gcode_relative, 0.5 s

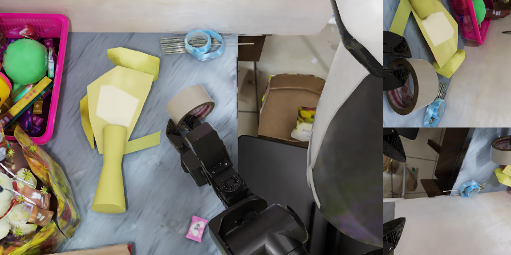R 23 -292 103, 69 -38 -62, 10 -80 59, 92. L 315 -100 49, 60 -66 -45, -71 -70 8, 12. Camera 203 253 967, 8 -35 -93, -98 -22 0

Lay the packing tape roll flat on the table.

T2 G91 G1 X-2.5 Y-3.5 Z20.1 A-10.8 B14.0 C5.0 S0.0
